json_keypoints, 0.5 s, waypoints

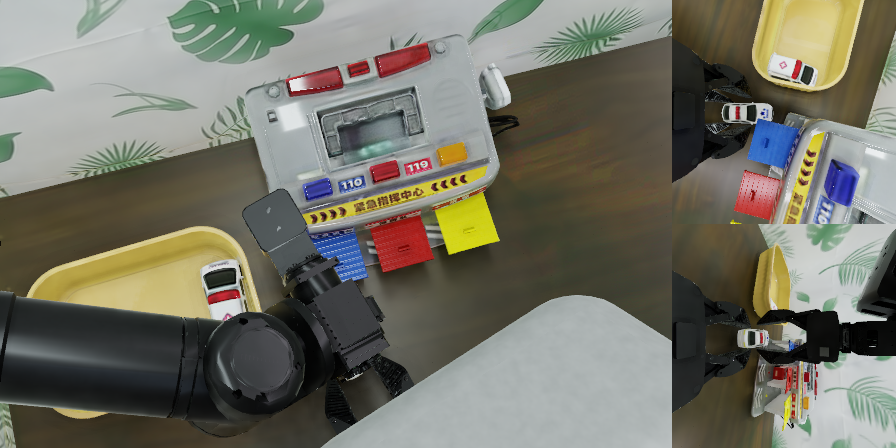R 188 27 47, 94 21 -26, 22 -97 0, 39. L 228 38 49, 3 1 -100, 22 -97 0, 55. Camera 165 51 1013, 18 -6 -98, -29 -96 0
{"right": {"points": [75.0, 0.7, 78.4, 181.4, 55.1, 47.0, 194.6, -2.1, 47.3]}, "left": {"points": [224.2, 37.1, 169.2, 236.1, 1.8, 49.2, 219.4, 74.6, 49.4]}}

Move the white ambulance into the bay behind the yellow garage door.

{"right": {"points": [79.9, 3.2, 77.8, 189.6, 47.2, 46.6, 198.1, 1.9, 46.8]}, "left": {"points": [231.0, 60.9, 223.3, 242.0, 24.2, 103.4, 228.5, 98.7, 103.2]}}
